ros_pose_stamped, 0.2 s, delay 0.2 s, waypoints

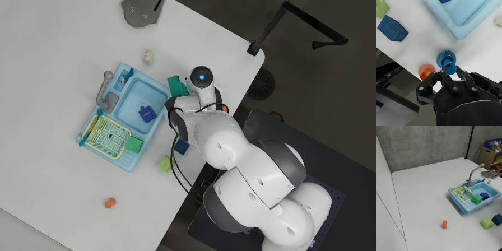R 442 -246 115, 2 0 -100, 68 -73 1, 41. Camera 391 -66 1319, 1 -4 -100, -88 -48 1
pose: {position: {x: 0.4423, y: -0.2456, z: 0.1148}, orientation: {x: 0.930, y: 0.368, z: 0.007, w: 0.002}}
gripper: {position: 0.0412}

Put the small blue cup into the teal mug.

pose: {position: {x: 0.4451, y: -0.2496, z: 0.1085}, orientation: {x: 0.926, y: 0.377, z: -0.002, w: 0.001}}
gripper: {position: 0.0011}
